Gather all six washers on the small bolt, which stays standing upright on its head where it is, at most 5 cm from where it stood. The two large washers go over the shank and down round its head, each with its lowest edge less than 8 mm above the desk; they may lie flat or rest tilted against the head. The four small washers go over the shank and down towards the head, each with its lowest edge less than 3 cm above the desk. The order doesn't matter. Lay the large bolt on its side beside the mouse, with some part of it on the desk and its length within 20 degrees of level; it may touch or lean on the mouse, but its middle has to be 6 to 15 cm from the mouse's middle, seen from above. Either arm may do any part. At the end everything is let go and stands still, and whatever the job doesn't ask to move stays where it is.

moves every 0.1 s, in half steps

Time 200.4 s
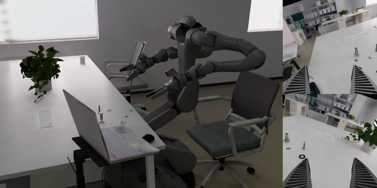C520 R467655772413538470457468584119e627615802 L512652650413538470479526594119e661591647

L488508504502502501460
L476516508504504501460
L451532516505510504460
L432542524507514505483
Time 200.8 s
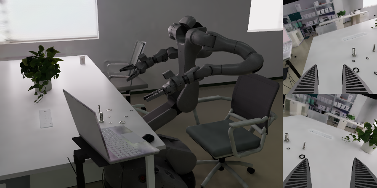C520 R467655772413538470457468584119e627615802 L506657653411538475483523596063e657597644

L409548528510518508492e433578463
L393552531509520510500e420582462
L386552526509520510500
L382548525511520510500
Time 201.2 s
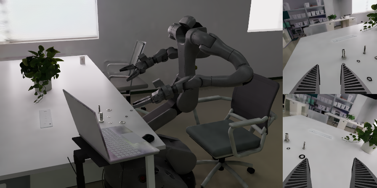C520 R467655772413538470457468584119e627615802 L488671661407537491496514599059e642612637

L383548523510520512500
L382546521510518512500
L381544518509518512500
L379542517508518514500
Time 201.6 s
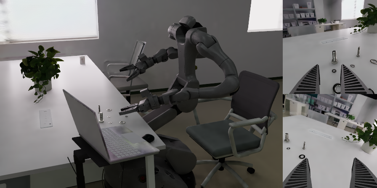C520 R467655772413538470457468584119e627615802 L467684668405532507510505599059e624626636

L390538515509516512500
L402532513509514510500
L426522509505510508500
L447514506504506506500
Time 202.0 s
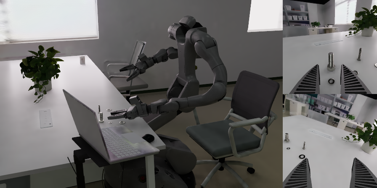C520 R467655772413538470457468584119e627615802 L451692671405526518518500598059e610636639

L466508507503504503500
L476506506
L488502504
L497500503
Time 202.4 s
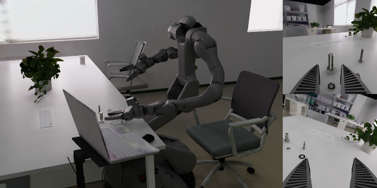C520 R467655772413538470457468584119e627615802 L447693672405525519519500598059e605638640

hold
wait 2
L487504506
L475508510
L459510513
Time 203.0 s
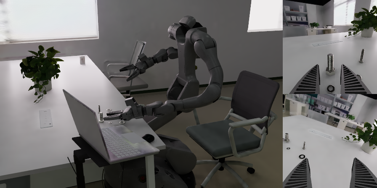C520 R467655772413538470457468584119e627615802 L444694673405525519520500598059e603639641

L453512513
L459508508
L468504505
L480502503
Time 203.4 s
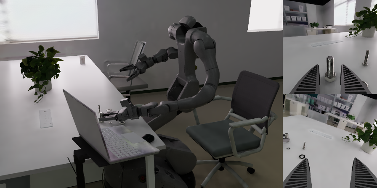C520 R467655772413538470457468584119e627615802 L437695675405525519520500598059e596641643

L486502503
L495502502
L499504504
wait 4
L500502500500502500493
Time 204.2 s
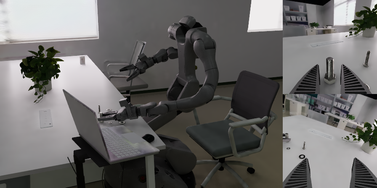C520 R467655772413538470457468584119e627615802 L436696675405525519520500598058e595642644

L500502500500502500493
L499498497499500502486
L500498500499500502486
L500500500500500500486
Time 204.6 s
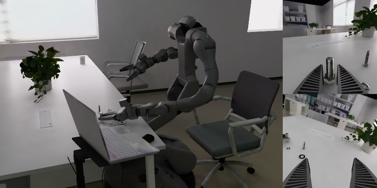C520 R467655772413538470457468584119e627615802 L436696675405524520520500598037e595642644

L500500500500500500486
L501500498500500500486
L501500498500500500486
L500498500500500500488
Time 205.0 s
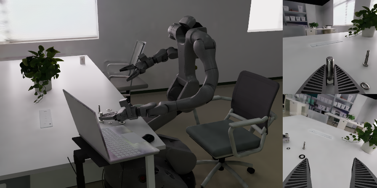C520 R467655772413538470457468584119e627615802 L436696675405525520520500598019e595642644

L500498500500500500489
L500500500500500500493
L500500500500500500493
L501500498500500500493
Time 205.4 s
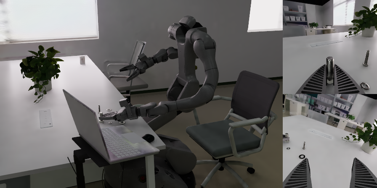C520 R467655772413538470457468584119e627615802 L436696675405525520520500598019e595641643

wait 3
L501488498501500498490
L503478499499500496490
L506454496497502490490
L509438493495502485490
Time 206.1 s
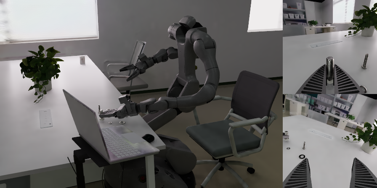C520 R467655772413538470457468584119e627615802 L437690675407529520521500598019e597638640

L523434483493504485490
L537444480493504485490
L535470479492504482490
L528492487492504480490
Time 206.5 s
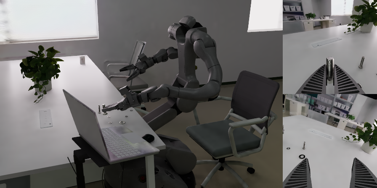C520 R467655772413538470457468584119e627615802 L443681671411541521524502597019e600630632

L531498479489504472490
L536494473486506467490
L554498456483508460490
L570502443480508455490
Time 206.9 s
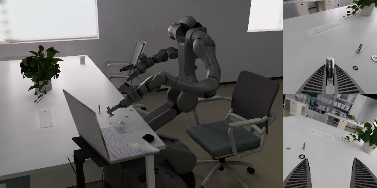C520 R467655772413538470457468584119e627615802 L453683665426565520529504596019e595621625

L578502437479510454490
L578500437479510454490
L562500446484508462490
L545494453487506472490e455406465
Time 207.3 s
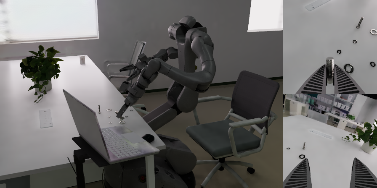C520 R467655772413538470457468584119e627615802 L469686657451586516537504593019e585608619

L542494454486504474490
L537484435484502475490
L526476435484502479490
L520474439485502482490
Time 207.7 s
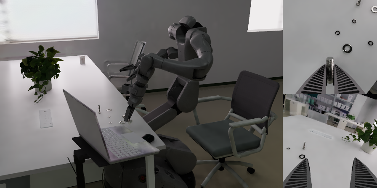C520 R467655772413538470457468584119e627615802 L480689650471595510542503591019e575588614

L519476447488502481490
L517474453488502481490
L516470455488504481490
L517472459488504481490
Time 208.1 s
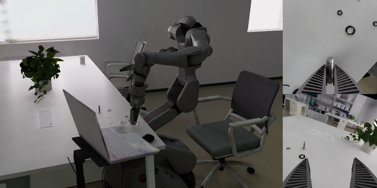C520 R467655772413538470457468584119e627615802 L490691641490599503545502589018e564572616

L512476462487506478490
L511480470486506474490
L499482474486506480490
L494486481490506486490
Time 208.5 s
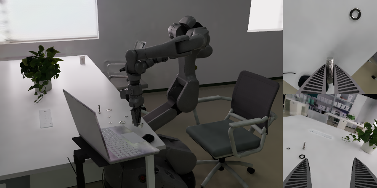C520 R467655772413538470457468584119e627615802 L495690636507600496548500588018e551560623

L513512483495504490490
L522534476496502494490e482494515
L516544485498502495490e477498517
L493534495499502497490
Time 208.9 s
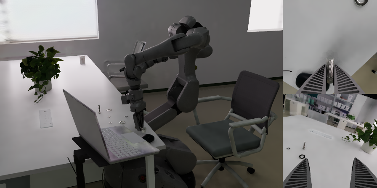C520 R467655772413538470457468584119e627615802 L499697633513599493549500587018e546559626

L489526500
L499524497497500497490
L501518498e477490521
L501512498e479482522
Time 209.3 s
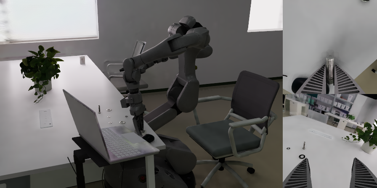C520 R467655772413538470457468584119e627615802 L500701633515599492549499587019e542560629

L487498500
L489496500
hold
hold
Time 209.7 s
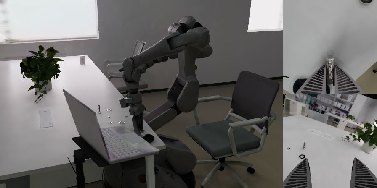C520 R467655772413538470457468584119e627616802 L499701633514599492550500587018e541559631

hold
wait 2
R497504497499494497460 L500500500500500500529
R495506496498490493460 L500500500500500500529
R488512491496480488460 L500484500500500500522
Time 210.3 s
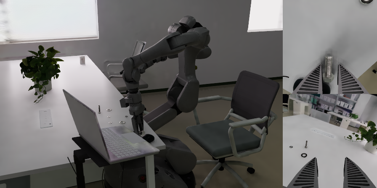C520 R467657771416542464451471582071e622621805 L498701633514599492550500587044e541558631

R482514485495472483471 L500470500e498462512
R473520475494460476480 L503440499e506440513
R467524467493452474500 L489410502
R461522460493450474500 L506398489504502508500
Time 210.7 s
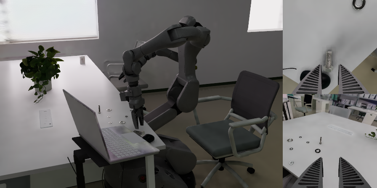C520 R464664766439553441425486565045e597641817 L499689633513599492550500587046e545549631

R460526458493448474500 L530402475507500511500
R464522465498462476500 L538412461507498515500
R467518473503476480500e366486570 L538422461508498518500e630446460
R479518469511496481500e400480551 L530442470507500515500e602458478
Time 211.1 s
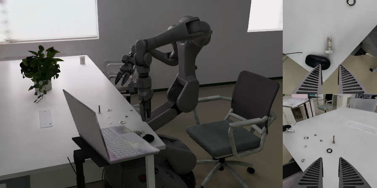C520 R459669759464561429411502546045e565645831 L509674626506600497549499587046e564539624

R480524478521510482500 L504450482507502515500
R487514476520512486500 L500468489505500510500
R486506480517512489500 L500482494
R487502489511510493500 L501492496e503480510
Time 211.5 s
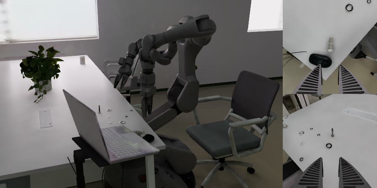C520 R458674755466572440415505553045e550644833 L510669624501600500549499587046e574536622

R487496495505506498500 Le493478514
R496502492503504497500 L490492498
R494504498506504496500e455444560 L492496497
R493510502510506495500e445438557
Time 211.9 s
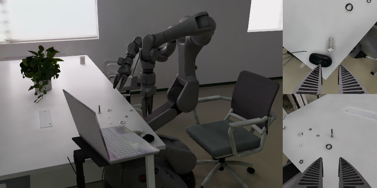C520 R458674752467574442417507555045e543638838 L510669624500600500550500587046e573533624

R491510501512506496500e442444543
R488508493513508494500e437450526 Le495490509
R484506490511508493500 Le495488509
R478502490510508495500 L494496498
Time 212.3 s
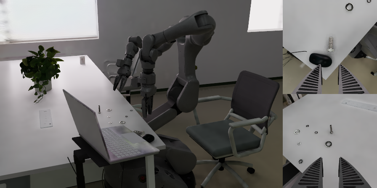C520 R458677749469580449420508560045e532630843 L510669624500600500550500587046e573532624

R482506485510508495500e437472492
R481506482513510494500e430462494
R476504478513512494500
R465498474515514495500
